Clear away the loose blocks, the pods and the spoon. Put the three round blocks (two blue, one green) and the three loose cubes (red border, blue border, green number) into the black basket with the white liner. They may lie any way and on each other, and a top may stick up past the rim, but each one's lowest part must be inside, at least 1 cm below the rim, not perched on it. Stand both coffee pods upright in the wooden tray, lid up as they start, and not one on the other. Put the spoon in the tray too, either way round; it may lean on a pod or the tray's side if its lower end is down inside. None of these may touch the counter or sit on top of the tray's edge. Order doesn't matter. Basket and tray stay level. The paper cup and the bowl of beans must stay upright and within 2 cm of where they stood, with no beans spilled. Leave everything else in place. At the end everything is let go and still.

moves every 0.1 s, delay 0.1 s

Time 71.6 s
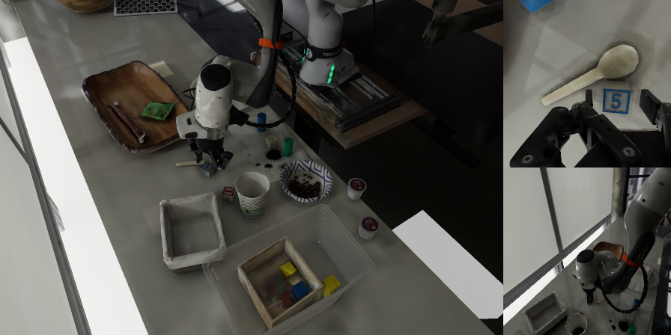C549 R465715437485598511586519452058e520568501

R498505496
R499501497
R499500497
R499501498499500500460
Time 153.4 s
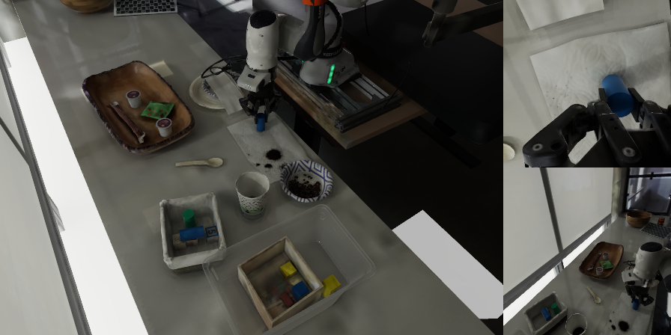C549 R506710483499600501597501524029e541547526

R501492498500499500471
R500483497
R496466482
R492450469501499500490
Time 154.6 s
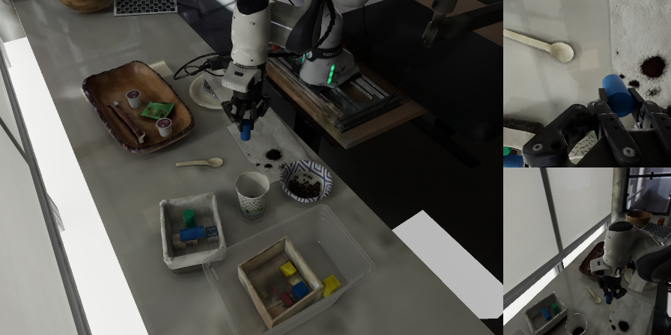C549 R493683444493600496593508535029e546547526

R479481412502494502490
R480483410501493502490
R480486409501493502490
R480488408501493502490
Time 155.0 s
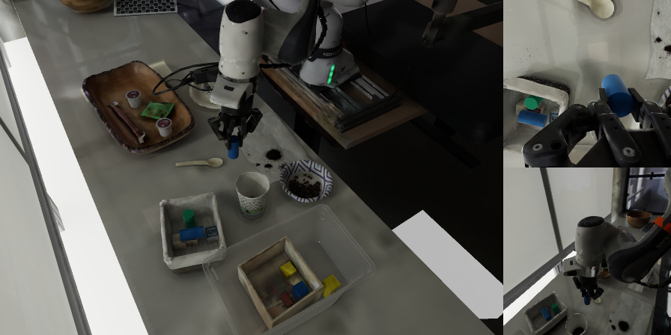C549 R486676419490599494589512543029e539552515

R479491407501493502490
R478492406501493502490
R474495408501492502490
R471497410501492502490
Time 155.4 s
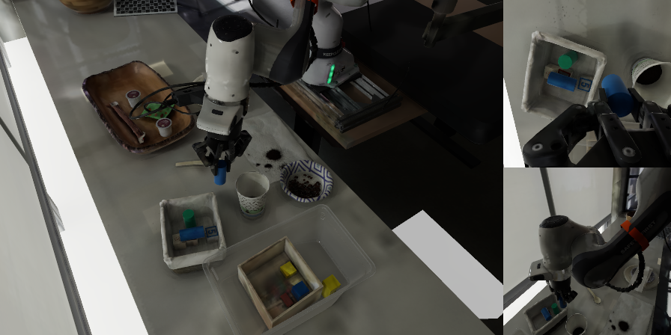C549 R480672397487599492586515549029e533560503

R468512421502492502490
R467527432502492502490
R470547447501493503490
R473561458500494503490
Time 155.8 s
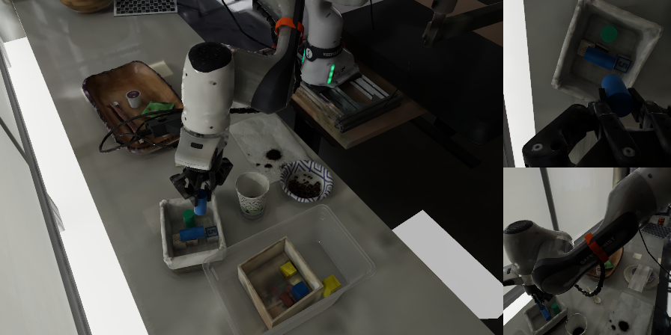C549 R469674375485598491581518556029e525578487

R481563469500495503490
R485559474499496503490
R491545478499497502490
R495532481
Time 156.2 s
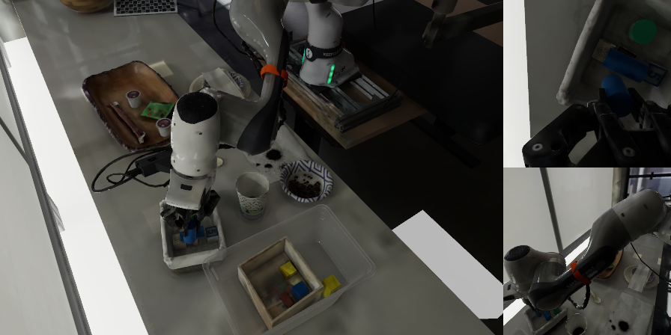C549 R463692370484598491579518559029e521594480

R498521483
R500514484
R505510486499500501490
R510508488499501499490
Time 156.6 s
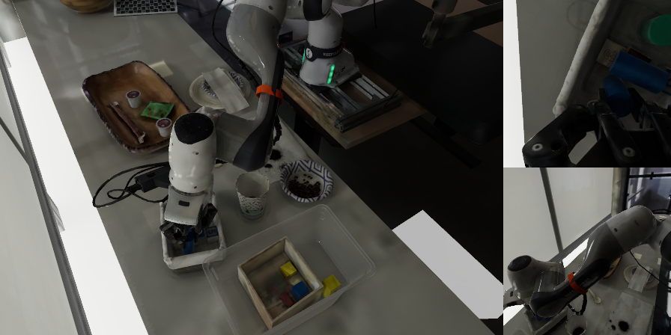C549 R460703368484598491578518559029e519603477

R511504489
R511500489
R511498489
R511497489
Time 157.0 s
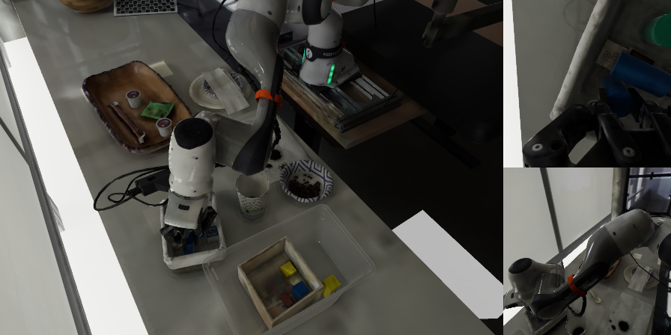C549 R460705367484598491579518559029e519605477

R510497491
R507499494
R503500498
R499501502
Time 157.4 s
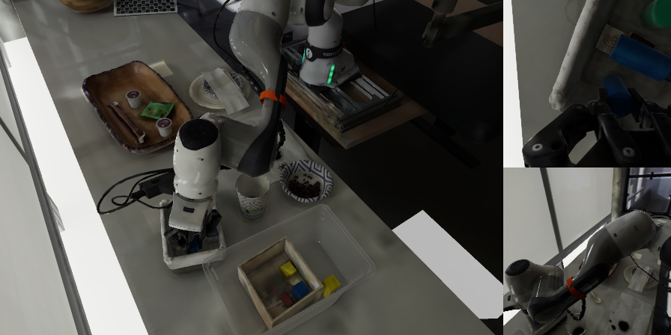C549 R463704364485598489579519559029e520606476

R497501504
R498500504
R500499502
hold
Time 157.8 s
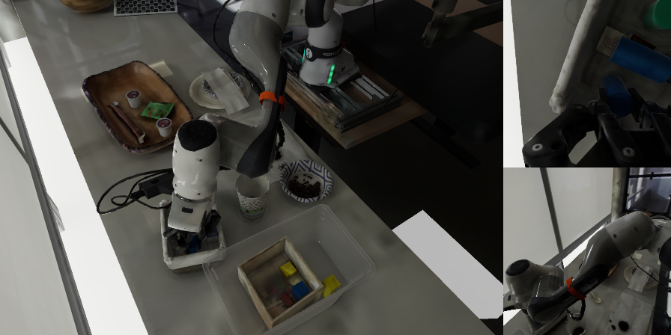C549 R463705364485598490579518558029e520607476

hold
hold
hold
hold
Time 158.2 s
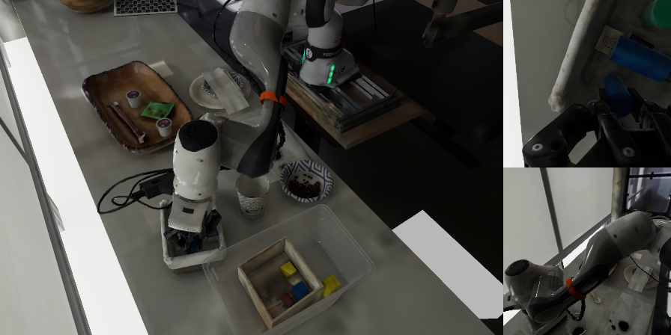C549 R463705364485598490579518558029e520607476

hold
R500499501500500500515
R500499501500500500515
R500499501500500500515
R500498501500500500508
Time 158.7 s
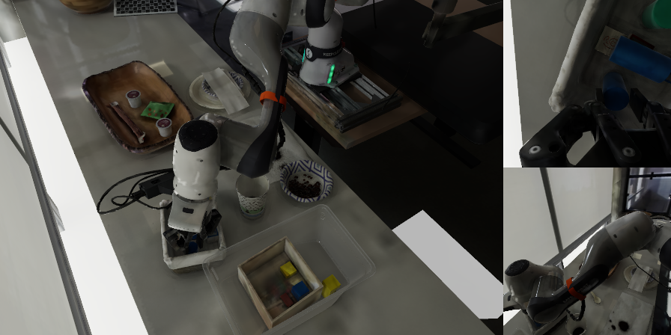C549 R463705364485598490579518558040e520606476

R501490503
R502483505
R502471516500505500500
R503463528501509499500
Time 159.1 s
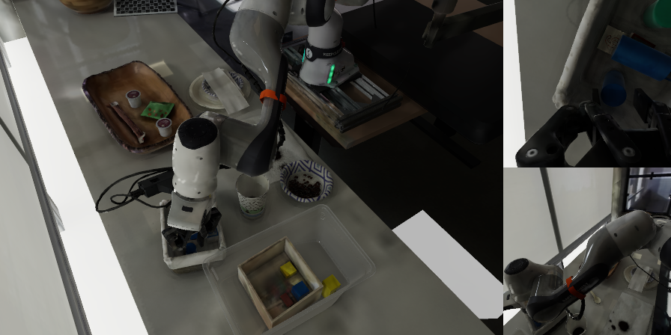C549 R462702364484598489579519558044e520605476

R502462546502520498500
R502465561503529497500
R502474570503537496500
R503483574503542495500
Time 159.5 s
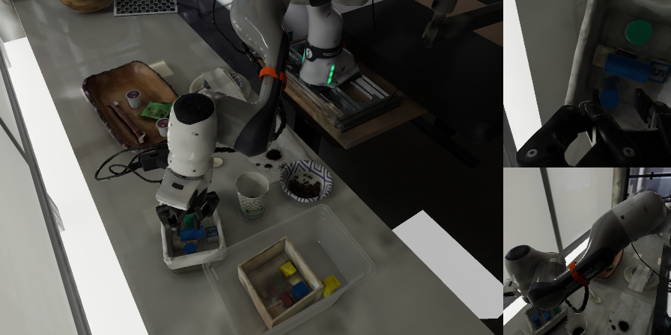C549 R460692372483598493590518540044e522593480

R505491572502545495500
R507495570501546495500
R508499566501547495500
R509500563500548495500
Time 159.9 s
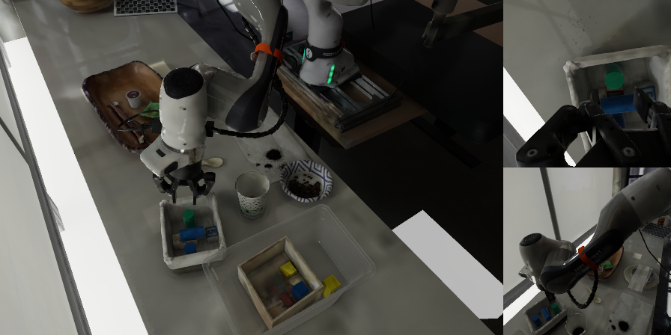C549 R458689388486599500599514502044e523582486

R509502561499548496500
R509504559499548496500
R509506558498548497500
R509508556497548498500
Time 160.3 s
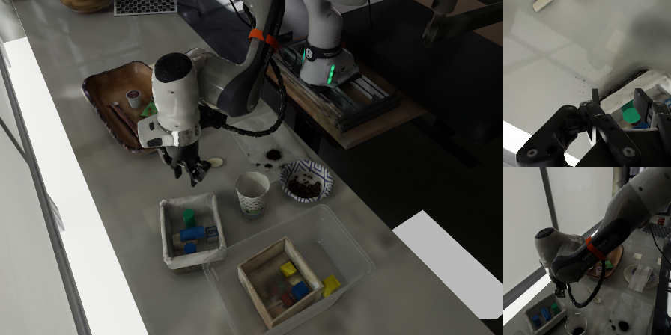C549 R456690406494600506585509448044e525574491

R509511557496548498500
R510513557496547499500
R511516560496545499500
R512518561496543499500
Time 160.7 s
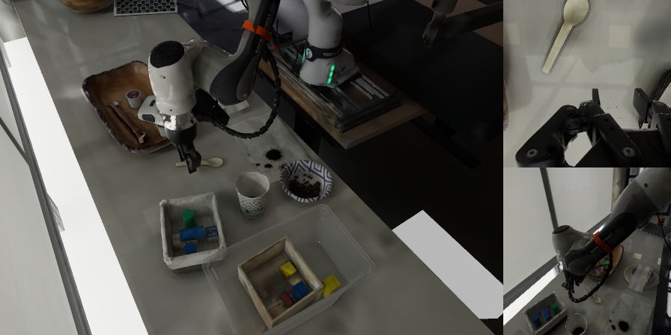C549 R455692420499600506554506416044e526569495

R513519559496536500500
R513519555497530500500
R514515544497521500500
R514510533498513500500
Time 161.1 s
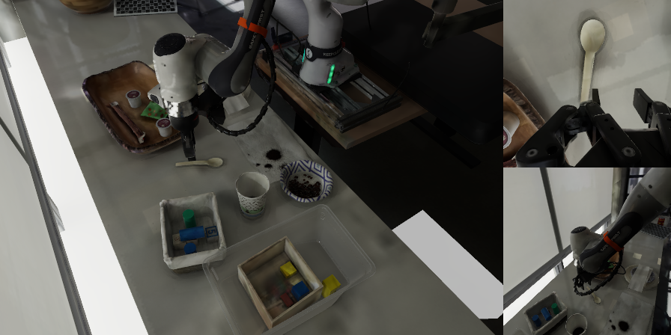C549 R455699437501600503516503401044e527565500

R512505520498507501500
R510501511498503501500
R509499506
R508499504
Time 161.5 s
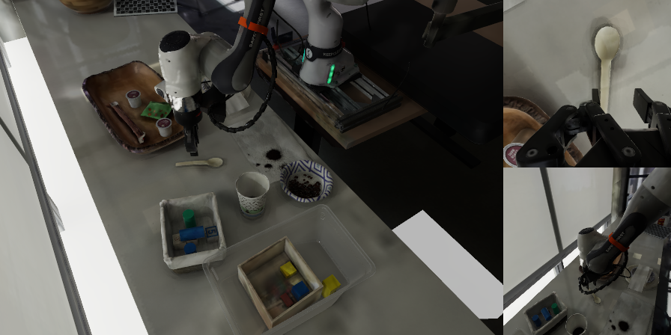C549 R456701444502600502505502400044e528563502

R508499503
R508500503
R507500503
R506500501
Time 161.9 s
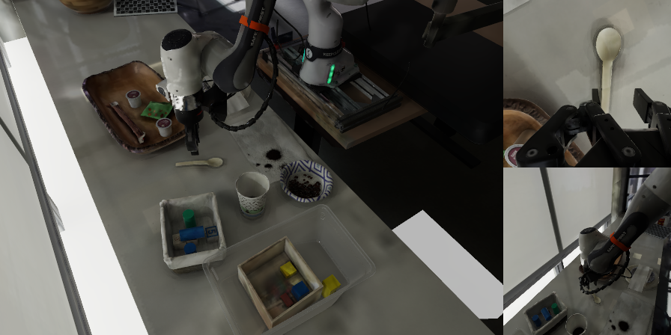C549 R457701445501600502504501400044e528562503

R504499500
R502499499
hold
hold
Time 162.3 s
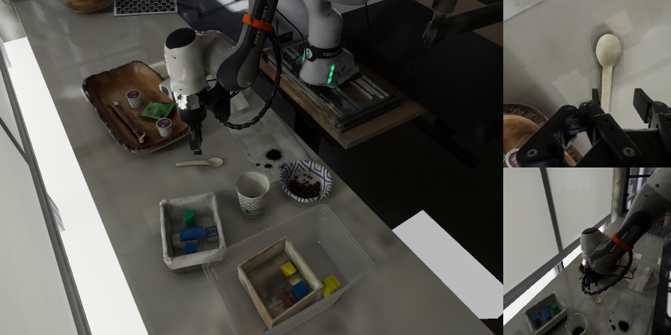C549 R459701445501600501504501400044e529561504

R498501501
R498501501
R498501500
hold
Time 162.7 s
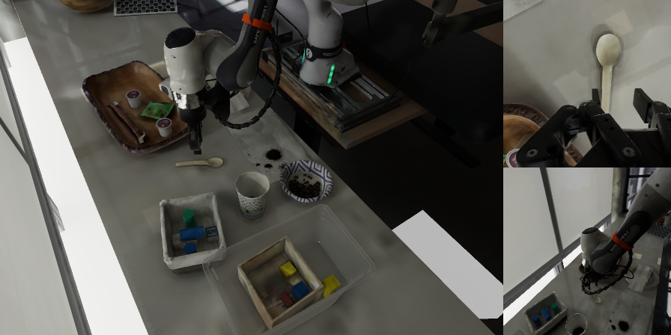C549 R459701445501600500504500400044e529561504

hold
hold
hold
hold
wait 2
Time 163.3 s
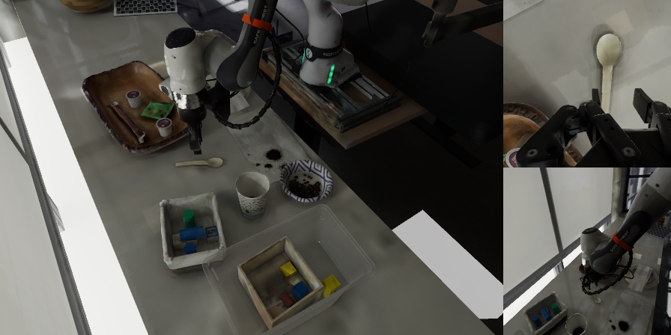C549 R459701445501600501505501400044e529561504

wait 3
R498508499
R498514499
R497528498
R497539497
R497541497
R497540496
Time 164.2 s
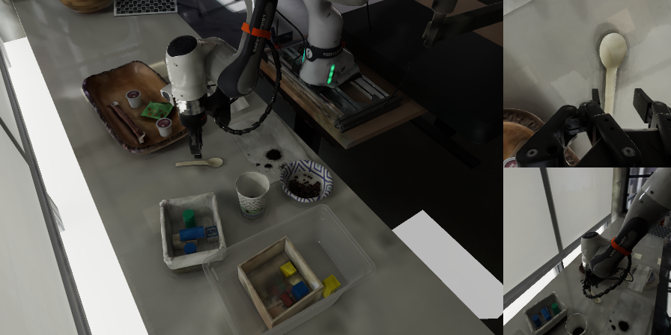C549 R458707446500600502505502400044e527564501

R498530495
R498520494
R498513494
R498510495
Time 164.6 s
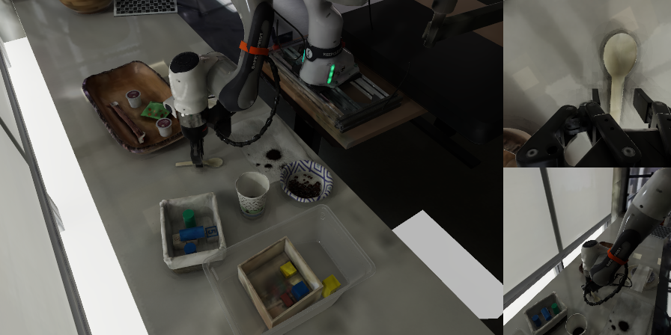C549 R458716446500600503504503400044e524569497

R499509496
R499509496
R500509496
R500508496
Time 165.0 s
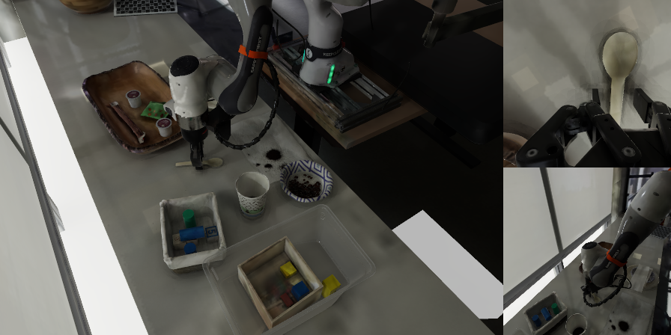C549 R458718445500600503504503400044e523571496

R499506497
R499505497
R499504497498499499460
R500504497498499499460
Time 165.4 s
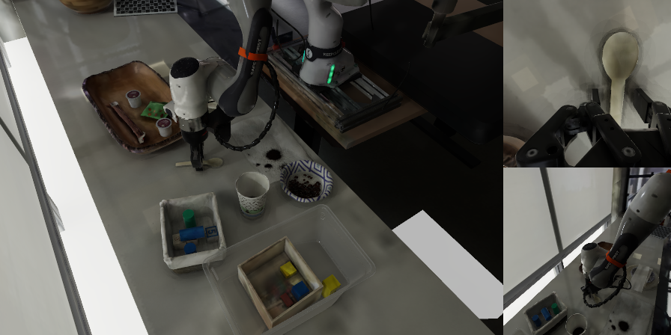C549 R458719445500600503504503400044e522571496

R500504498499499499460
R501505500499499498468
R501505501500499499477
R501506502500499499486
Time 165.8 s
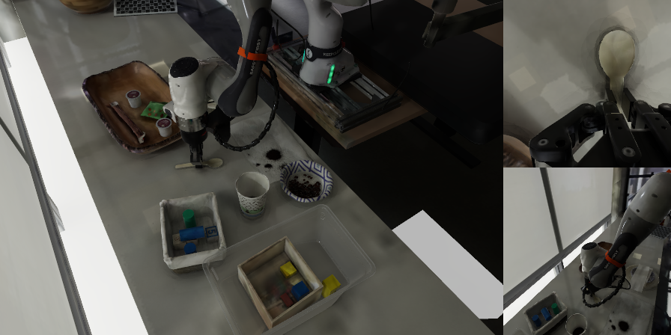C549 R457719444500600501504501400013e522571496

R501506502500499499488
R501505502500499499488
R501505502500500499488
R501505502
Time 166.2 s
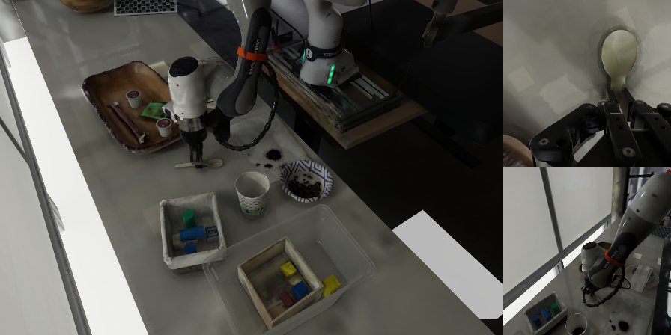C549 R457719444500600501505501400012e522571496

R501505502
R501495502
R501484503
R498461508
R496438512
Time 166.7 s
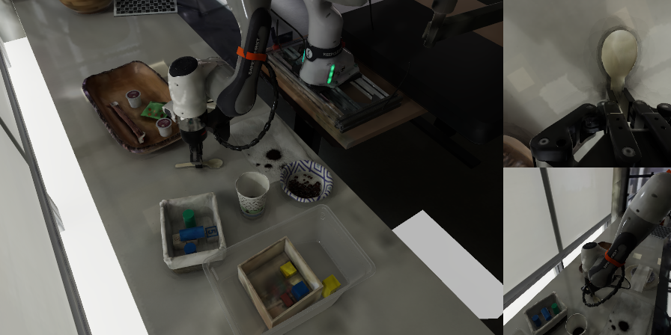C549 R457719444501600500504500400012e523570497

R489420526501501499490
R486411538501502499490
R481420556501503500490
R478433568501504499490
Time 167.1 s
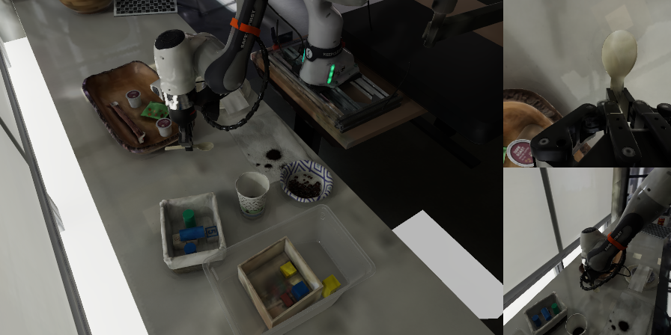C549 R450700449501600500502500400012e526563504

R473453578501504499490
R469468582502504499490
R466480582502504499490
R465488580502505499490
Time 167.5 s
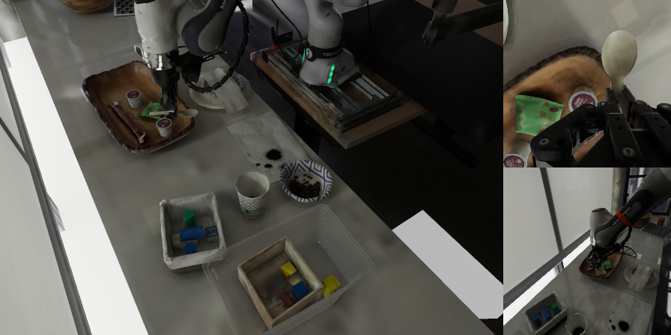C549 R440688467500600500497500400012e527556515

R464492577501505499490
R462494574501505499490
R458495570500505499490
R453497567500506499490
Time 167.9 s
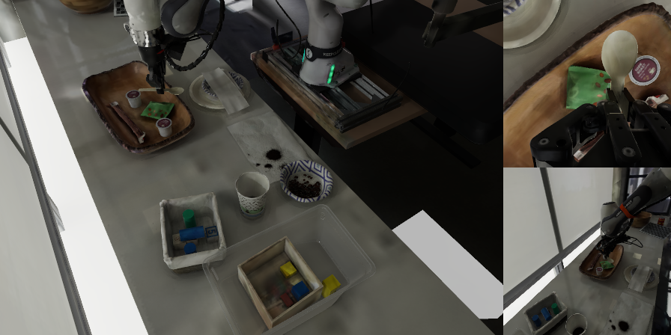C549 R425686495500600501490501400012e522556521

R448502564500506498490
R444505562500506498490
R439514556500505498490
R435522550500504499490
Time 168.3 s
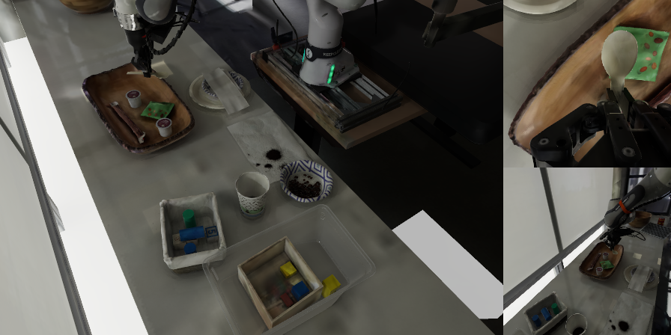C549 R411687517500600500484500401012e514561524

R438536535500503499490
R442547521499503498490
R454552507499502499490
R463553499
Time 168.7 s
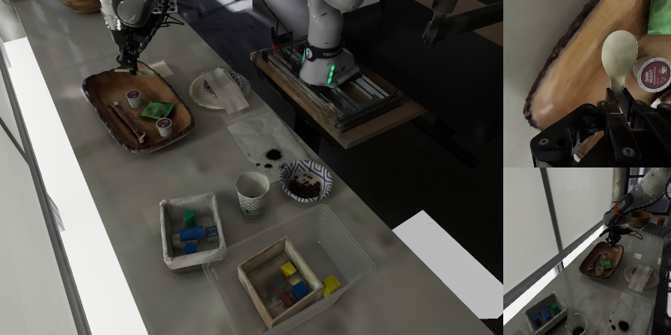C549 R395697530500600500479500402012e500572524

R474544496
R481535495
R485522496
R488512496
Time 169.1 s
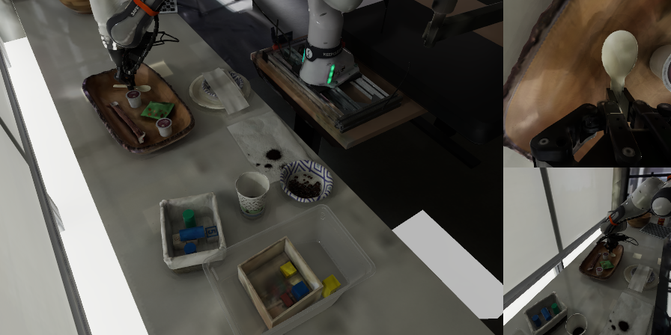C549 R390713530503600500479501402012e491585524

R489504497
R490500497499500503490
R494500500500500502490
R498501503501500501490
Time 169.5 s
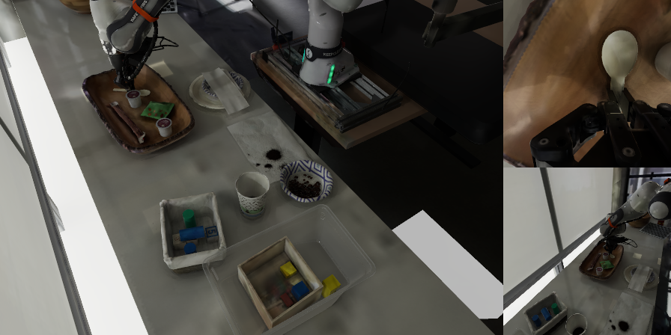C549 R389716530502600500479501402012e490588523

R498501503
R498501503
R498501503
R498501503
R498501503
R498501503
R498501503
R499501503
R499501502
R499501502
R499501502
R499501502501500500521
R500501502501500500521
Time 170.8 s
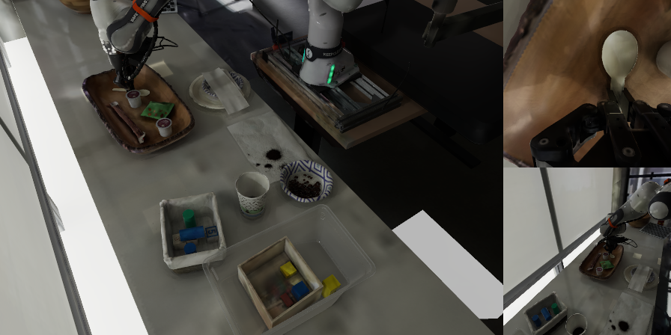C549 R388716530501600500479500402012e489588523

R500500502501500500520
R500500500500500500512
R500492498
R501485497
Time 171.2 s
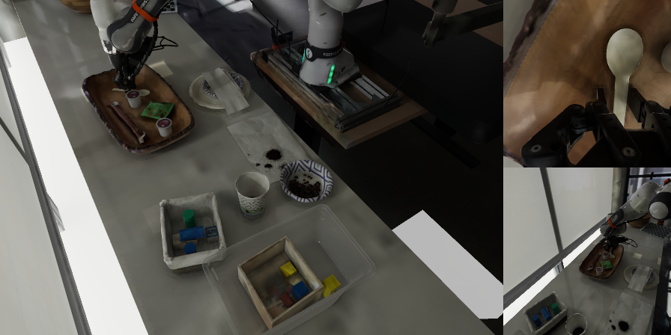C549 R388716531501600501478501402033e489588524

R503462497
R505439497
R513417498500499499540
R524405498500500498540
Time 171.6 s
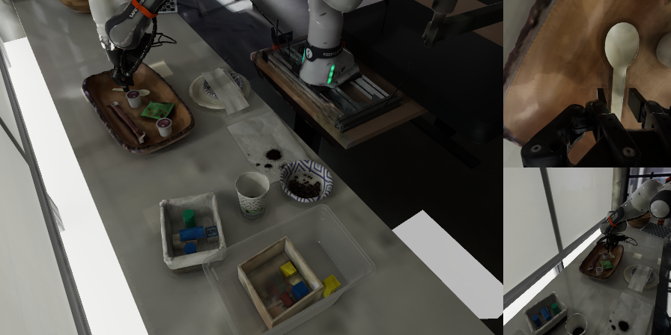C549 R386710532500600501479501402034e491585524

R532410498500501497540
R537421497500501497540
R535442497500502497536
R532459498500502497527
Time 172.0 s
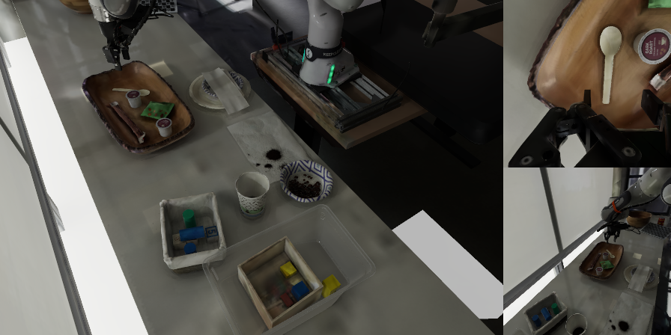C549 R388689532499600501480501402061e498574525

R526476499500502497519
R522485499500502497511
R519489499500502497500
R517489499500502497500
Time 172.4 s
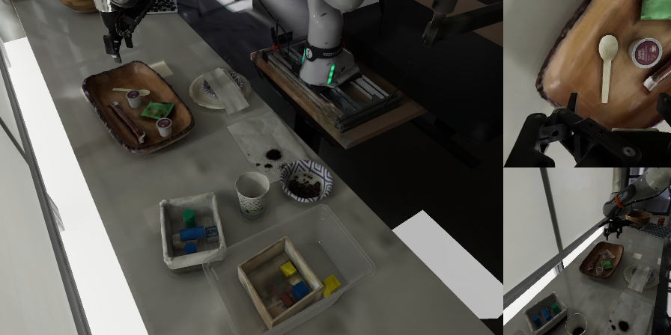C549 R392682532499600500480500402088e503568527

R515488498
R515487498
R513488498
R510491498
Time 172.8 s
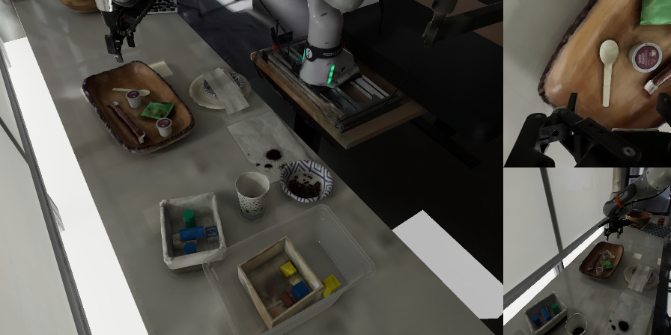C549 R394681532501600500479501402088e504567527

R506495499
R502500500
R500502501
R498503501
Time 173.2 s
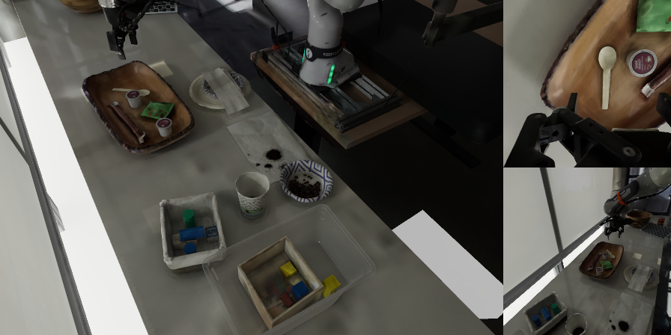C549 R396678531502600500478500402088e506565527

R497502501
R496501500
R496501500
R496501500
R496501500
R496501500
R496501500
R496501500
R496501500
R497501500
R498501501
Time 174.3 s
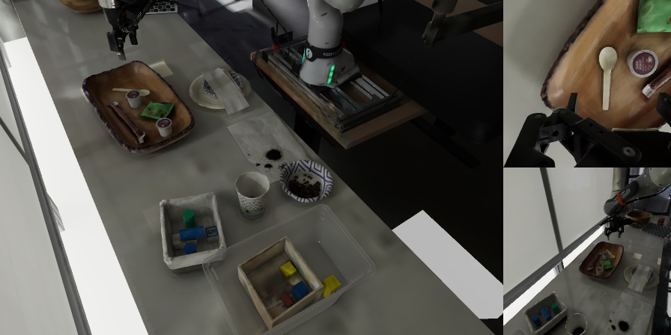C549 R396679531502600500478501402088e506565527

hold
hold
hold
hold
